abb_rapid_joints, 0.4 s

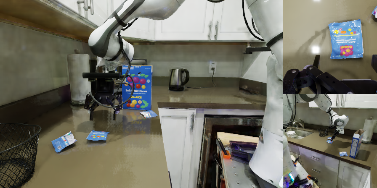R joints -2 26 0 -107 28 119 50, 585 69 49, -17 42 -89, 93 36 -1, 89. Camera 239 533 289, 36 -91 -23, -93 -37 1
MoveAbsJ [-1.9,26.5,-0.2,-107.3,28.1,119.4,50.5], vmax, fine, tool0;
g_MoveTo 88.8;

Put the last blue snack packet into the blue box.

MoveAbsJ [-3.4,28.2,1.0,-104.8,29.0,117.0,49.3], vmax, fine, tool0;
g_MoveTo 89.0;
